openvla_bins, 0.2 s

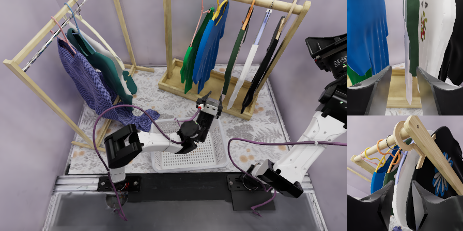R 414 -217 564, -1 -89 45, 77 28 57, 29. L 166 -82 765, 38 -92 11, 91 34 -24, 41. Camera 943, -2 -52 -86

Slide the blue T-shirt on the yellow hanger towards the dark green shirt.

128 128 128 128 128 128 82 108 116 131 128 127 130 118
